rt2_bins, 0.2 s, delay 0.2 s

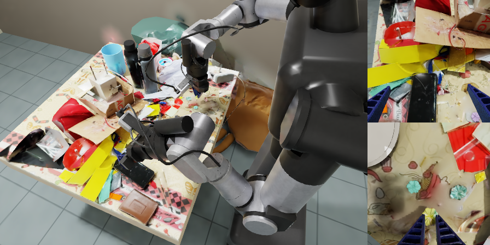R 345 -185 48, 0 -1 -100, 87 -50 0, 15. L 439 219 179, 80 -12 -59, -15 -99 0, 103. Camera 144 491 746, 23 -57 -79, -93 -36 -1

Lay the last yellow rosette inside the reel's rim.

0 124 155 129 128 128 99 255 128 128 128 128 128 128 2
